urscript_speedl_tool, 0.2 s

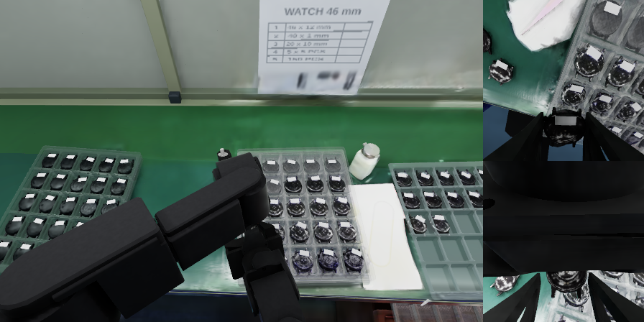R -11 585 218, -27 49 83, 95 0 31, 51. L -18 584 245, 0 100 0, 95 0 32, 45. Camera 670, -2 84 55, 100 3 0

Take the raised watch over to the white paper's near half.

speedl(in_tool([0.002, 0.002, -0.001, 0.00, 0.00, 0.00]), a=5) # right
rq_move(151) # right
speedl(in_tool([0.000, 0.000, 0.000, 0.00, 0.00, 0.00]), a=5) # left
rq_move(156) # left
